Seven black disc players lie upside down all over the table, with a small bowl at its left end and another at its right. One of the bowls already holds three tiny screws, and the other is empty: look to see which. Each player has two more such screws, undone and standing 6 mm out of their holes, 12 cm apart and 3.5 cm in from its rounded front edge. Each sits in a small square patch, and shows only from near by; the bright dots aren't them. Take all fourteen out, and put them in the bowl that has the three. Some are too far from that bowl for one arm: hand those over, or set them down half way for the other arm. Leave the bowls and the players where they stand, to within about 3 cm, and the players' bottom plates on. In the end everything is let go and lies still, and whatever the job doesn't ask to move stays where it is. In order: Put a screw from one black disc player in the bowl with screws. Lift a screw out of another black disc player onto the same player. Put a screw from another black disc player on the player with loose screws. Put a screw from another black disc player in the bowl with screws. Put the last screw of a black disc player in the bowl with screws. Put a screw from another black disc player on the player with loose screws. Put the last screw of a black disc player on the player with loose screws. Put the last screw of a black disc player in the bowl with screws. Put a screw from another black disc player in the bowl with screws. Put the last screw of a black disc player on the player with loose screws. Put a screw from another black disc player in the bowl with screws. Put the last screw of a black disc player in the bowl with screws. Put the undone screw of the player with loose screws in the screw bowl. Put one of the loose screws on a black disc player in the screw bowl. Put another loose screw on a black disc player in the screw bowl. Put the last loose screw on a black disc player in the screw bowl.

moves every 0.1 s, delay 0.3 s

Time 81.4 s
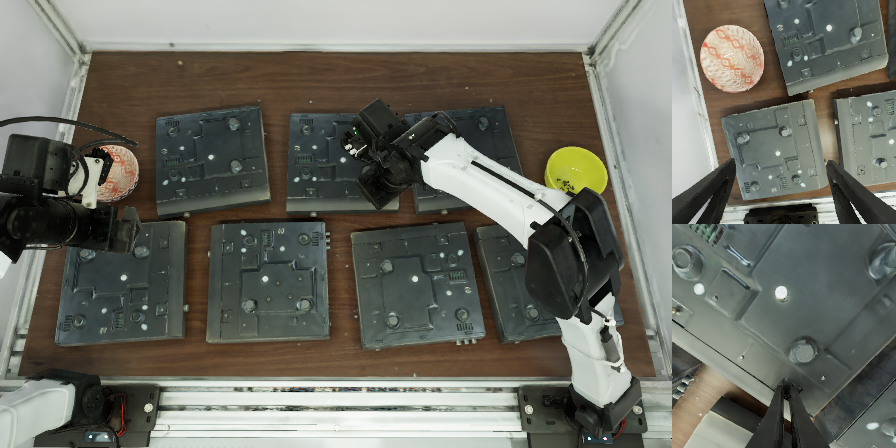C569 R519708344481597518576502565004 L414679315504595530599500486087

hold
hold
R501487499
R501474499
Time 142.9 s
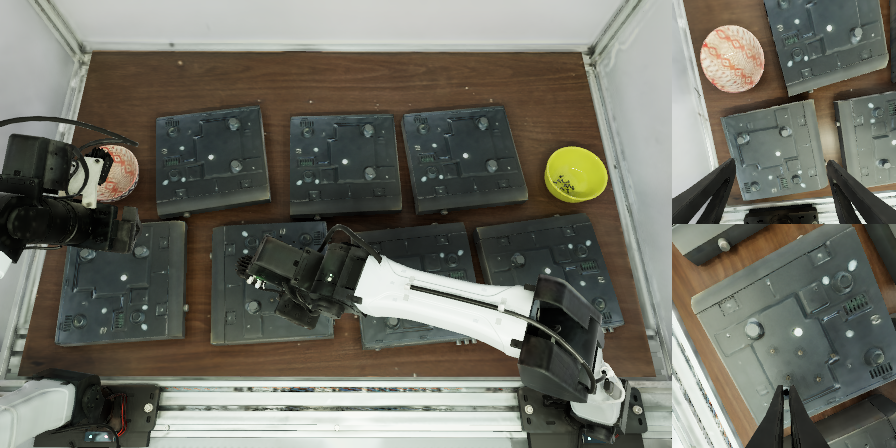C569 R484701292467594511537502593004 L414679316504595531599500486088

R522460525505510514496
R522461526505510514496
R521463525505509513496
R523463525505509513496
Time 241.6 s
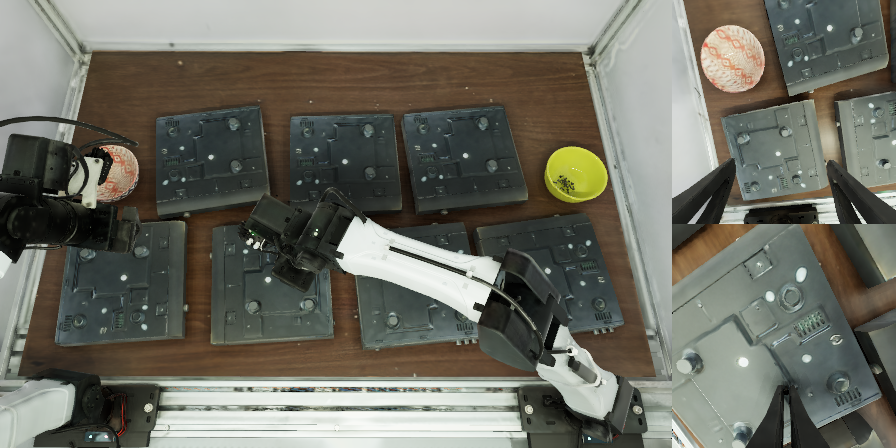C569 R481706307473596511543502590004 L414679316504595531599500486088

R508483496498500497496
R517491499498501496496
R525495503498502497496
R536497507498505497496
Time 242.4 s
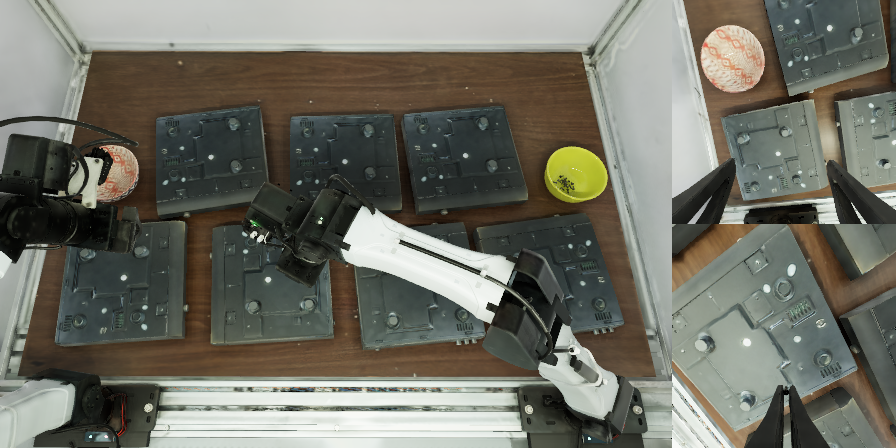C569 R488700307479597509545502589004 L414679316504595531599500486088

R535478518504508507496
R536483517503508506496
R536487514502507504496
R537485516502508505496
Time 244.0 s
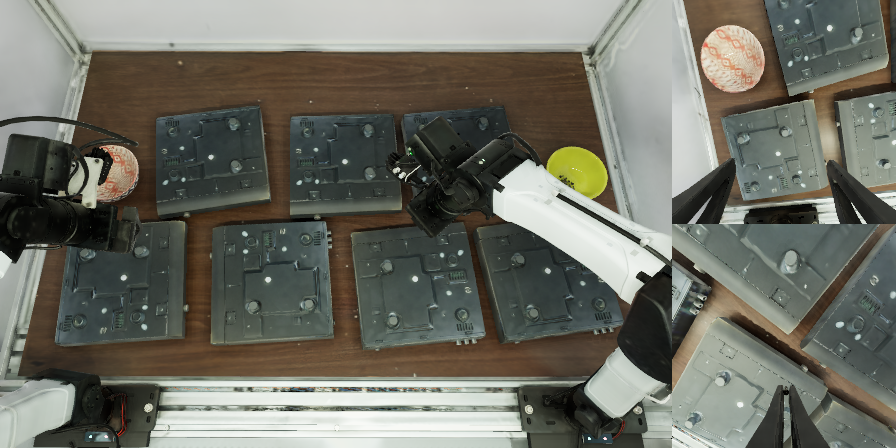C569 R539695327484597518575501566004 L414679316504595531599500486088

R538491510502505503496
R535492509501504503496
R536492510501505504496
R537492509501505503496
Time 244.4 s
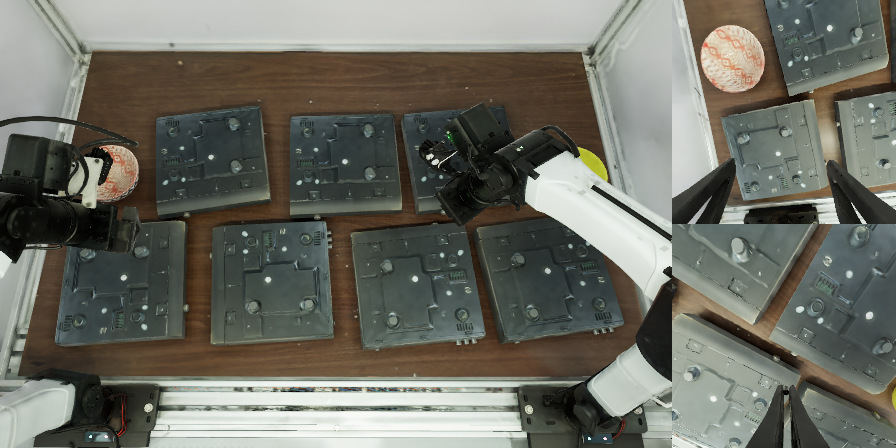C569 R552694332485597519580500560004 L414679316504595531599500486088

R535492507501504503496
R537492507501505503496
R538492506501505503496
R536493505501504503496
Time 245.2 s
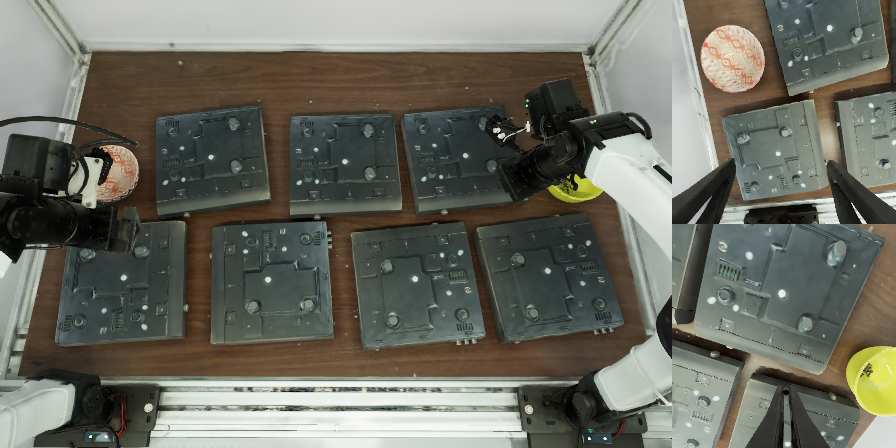C569 R577694342488597522589501545004 L414679316504595531599500486088

R535493510500505502496
R533494511500504502496
R535500510499505502496
R536504509498505503496
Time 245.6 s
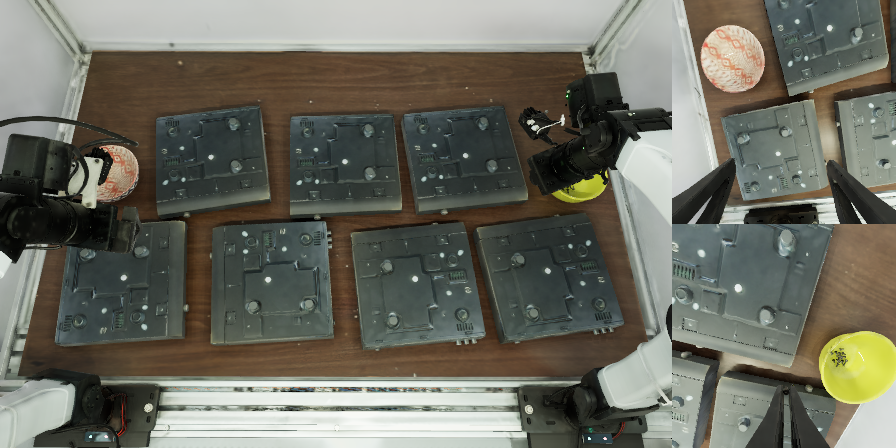C569 R590693345490597524593500538004 L414679316504595531599500486088

R533504509498504503496
R531512510499505503496
R527518508499505503496
R522522508500505503496
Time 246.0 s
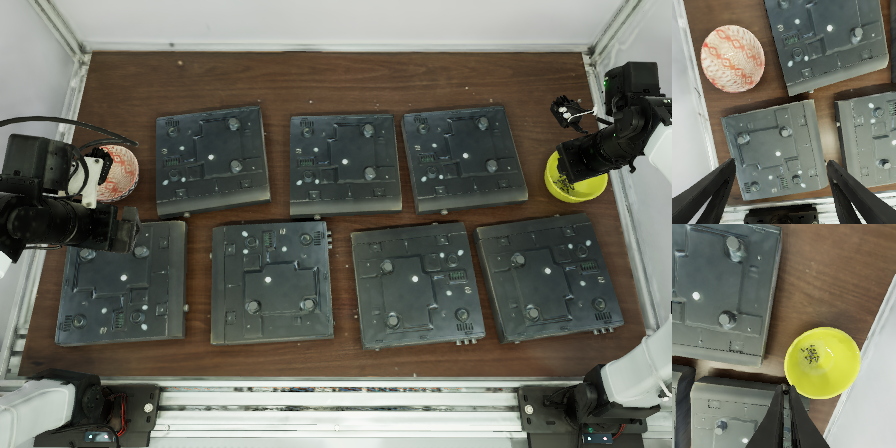C569 R603693349492597524595500530004 L414679316504595531599500486088

R514515508501503502496
R507516507502503502496
R502516504502503502496
R501519503502504502496
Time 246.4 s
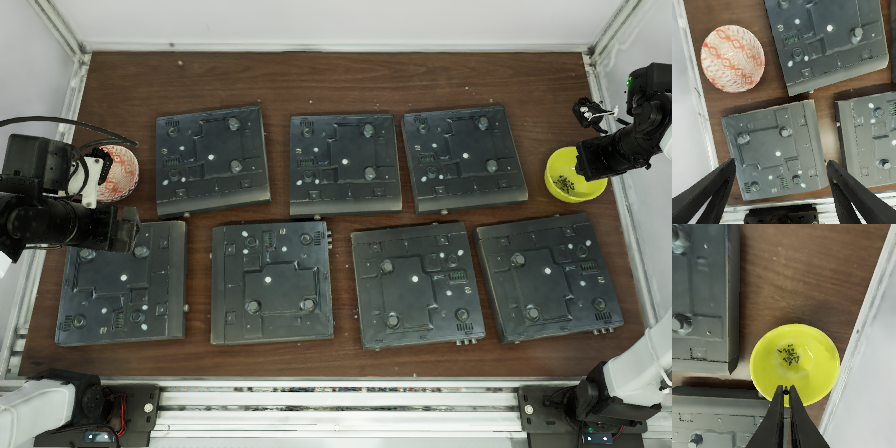C569 R613698352494597522597501523004 L414679316504595531599500486088

R501522500500504502496
R501519500500505502496
R501516500501505502496
R501514499501505502496
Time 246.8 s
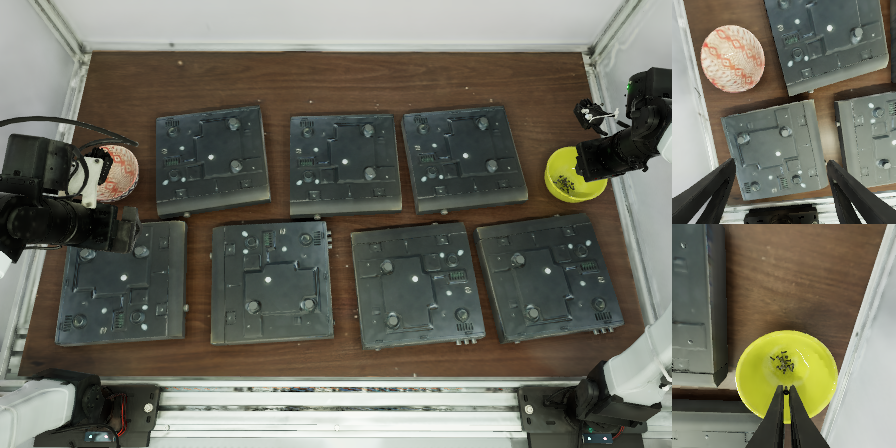C569 R614702353494597524598501521004 L414679316504595531599500486088

R501514499501504502496
R501513499500504501496
R501513499500504501496
R500511498500503501496
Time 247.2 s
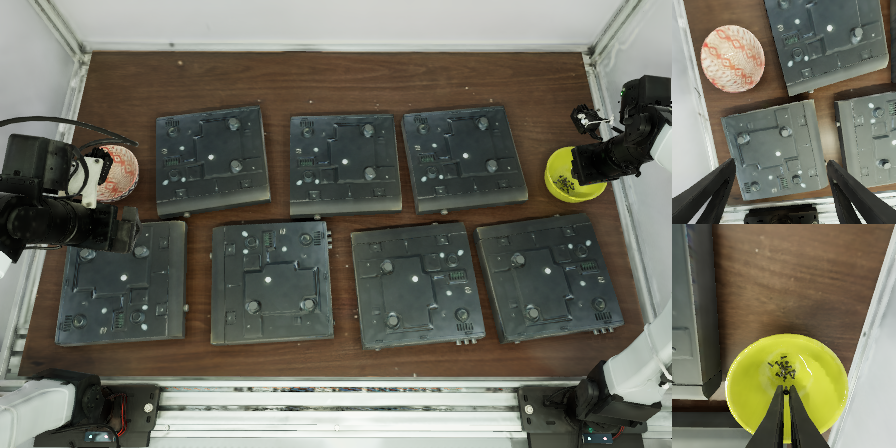C569 R614707353495597524598501518004 L414679316504595531599500486088

R500508497500503502496
R500506497
R500505497
R500505497
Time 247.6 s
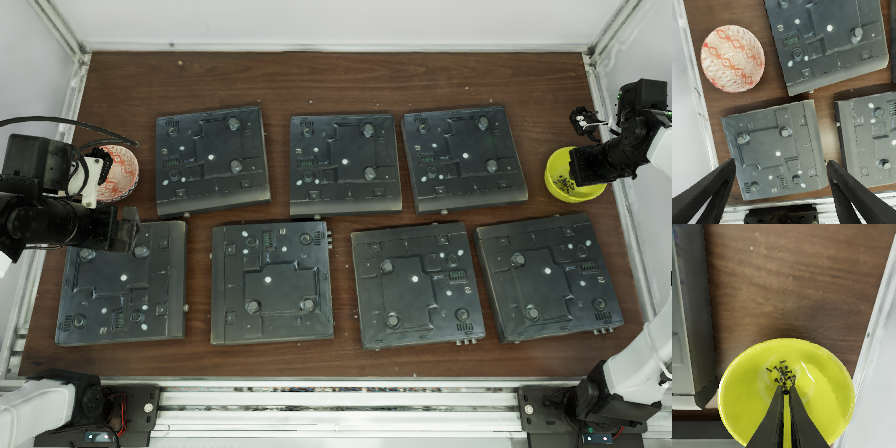C569 R614708354495597525599501517004 L414679316504595531599500486088

R500505496
R500505496
R500503498
hold
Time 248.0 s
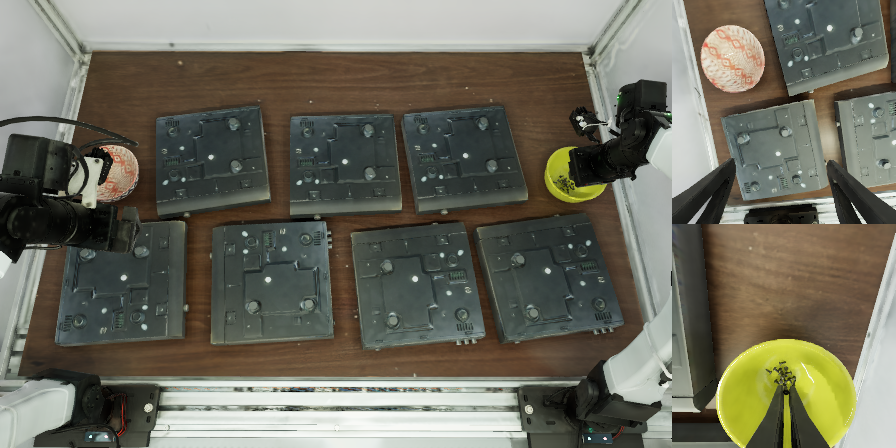C569 R614709354495597525599501516004 L414679316504595531599500486088

hold
hold
hold
R499499500500499500514
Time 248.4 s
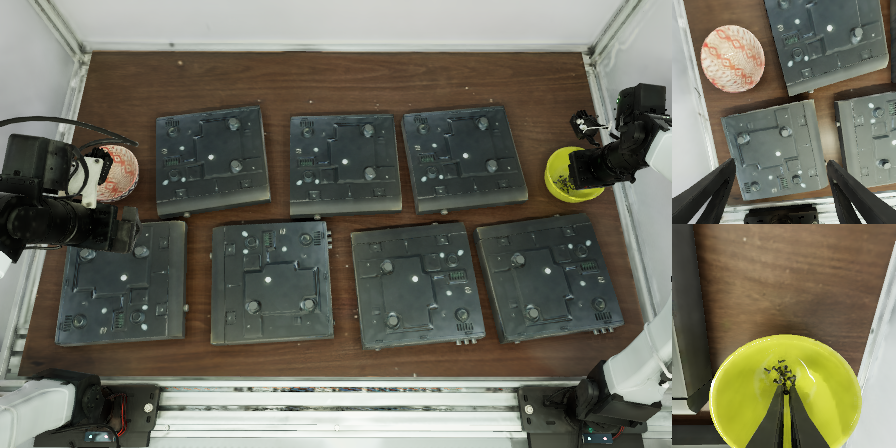C569 R615710353495597524599502514004 L414679316504595531599500486088

R499499500500499500514
R499499500500499500512
hold
hold
hold
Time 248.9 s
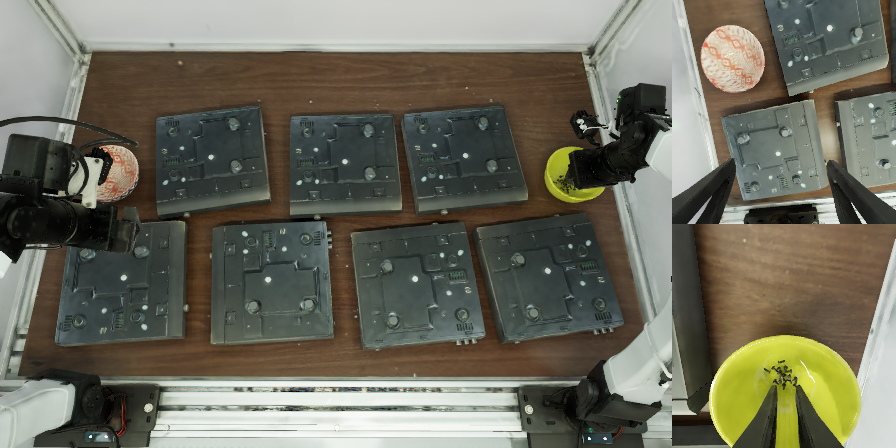C569 R615710353495597524599502514016 L414679316504595531599500486088

R499487500
R500475500
R500466500
R500458501
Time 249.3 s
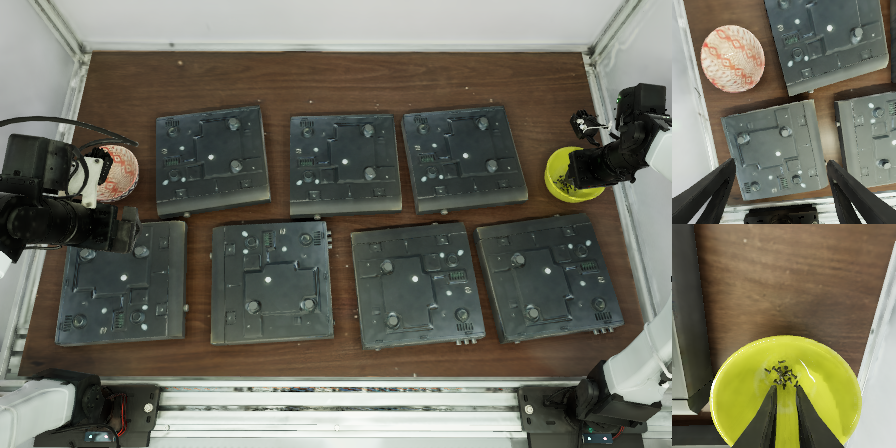C569 R614710353495597524599502514017 L414679316504595531599500486088

R500453498501500500540
R500448495501500500540
R500444492501500500540
R501443488502500499532
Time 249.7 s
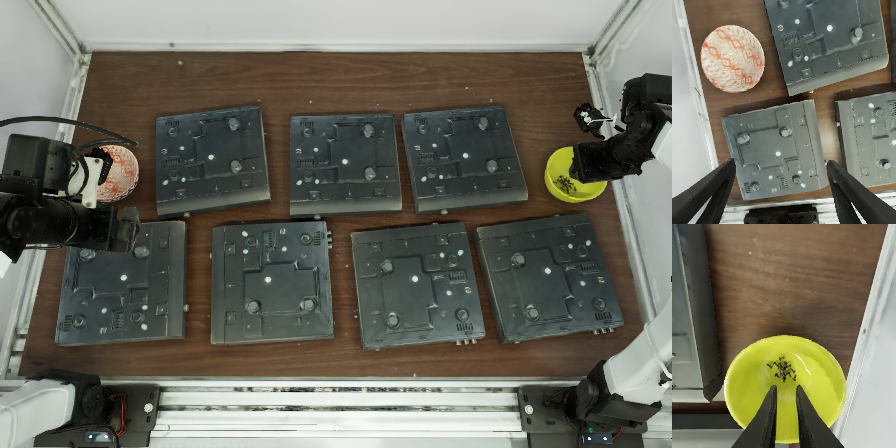C569 R614705354494597523599503514024 L414679316504595531599500486088

R501450484501500499526
R502457483500500500511
R502469487
R502478491
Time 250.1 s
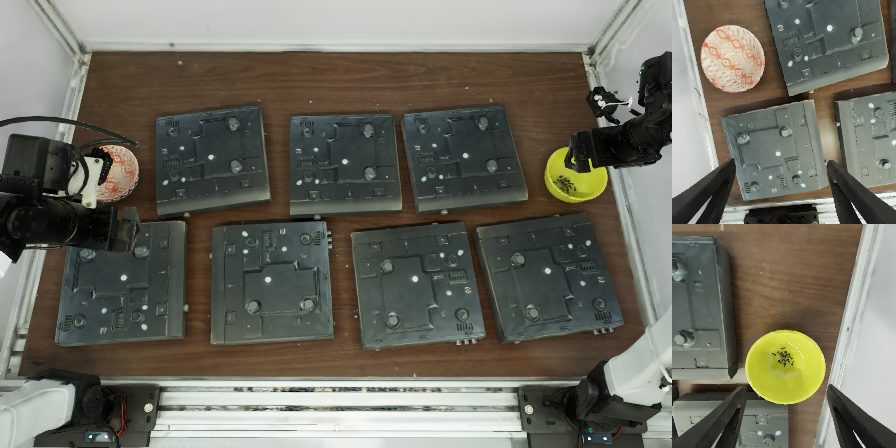C569 R614693354494597524599503514082 L414679316504595531599500486088

R500484493
R500484495
R500484497503499499500
R500484498504499499500
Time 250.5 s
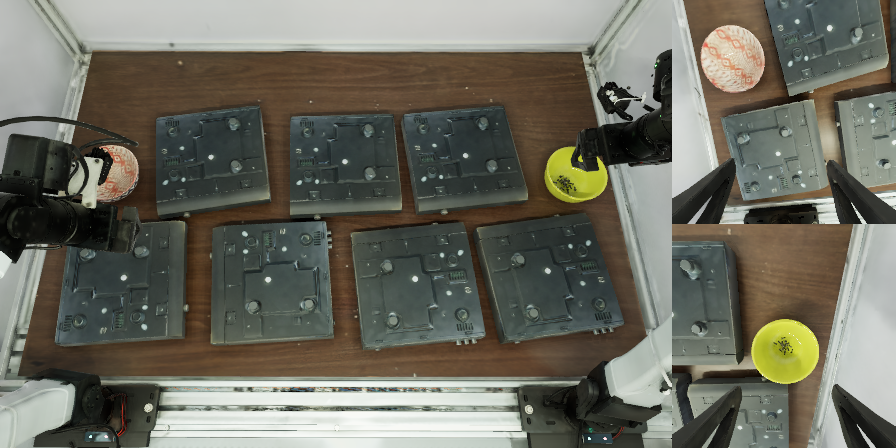C569 R615687351494597522599503513087 L414679316504595531599500486088

R501485499504499499500
R501489500503499499500
R501496500
hold
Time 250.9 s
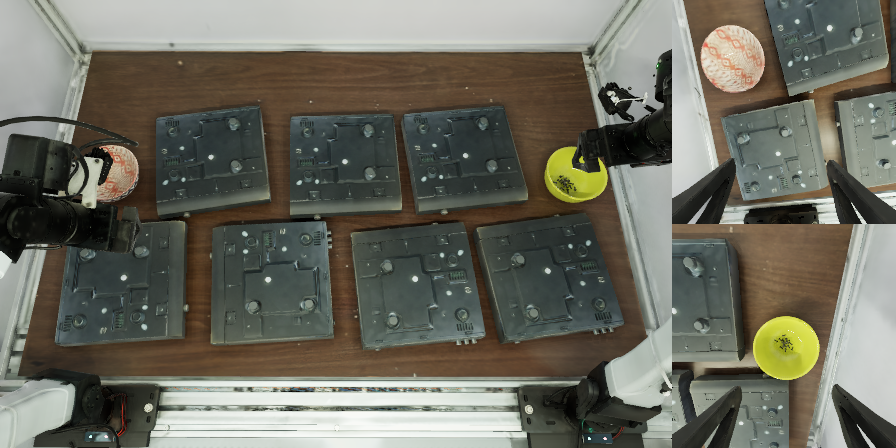C569 R615685350494597523599503513087 L414679316504595531599500486088

R500503500
R500502501
R500502501
R500502501
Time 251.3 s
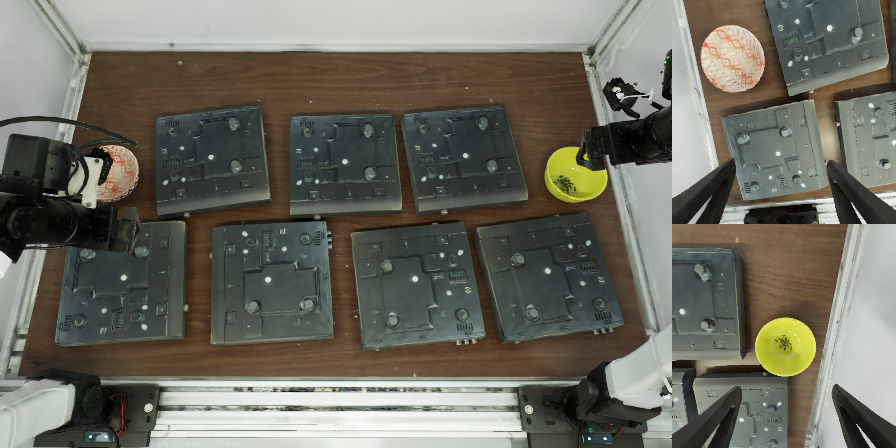C569 R615683350494597525599502514087 L414679316504595531599500486088

R500502501
R500502501
R500502501
R500503500
R500503500
R500503500
R500503500
R500503500
R500503500
R500503500
R500503500
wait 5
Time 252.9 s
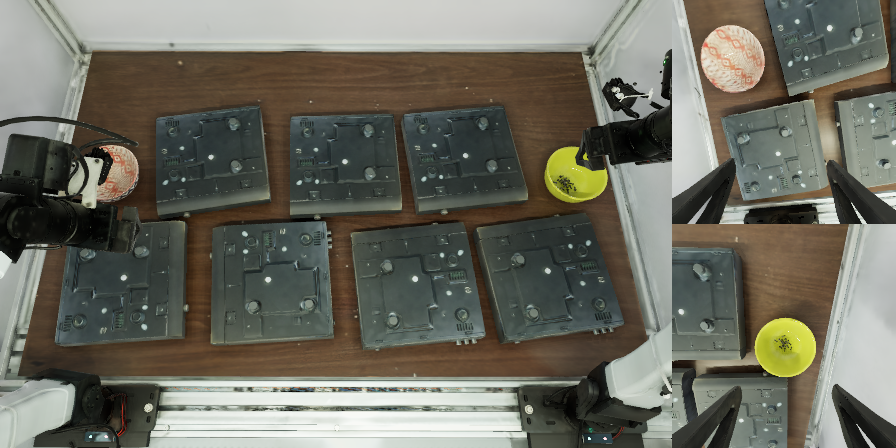C569 R615683350494597524599502514087 L414679316504595531599500486088

done
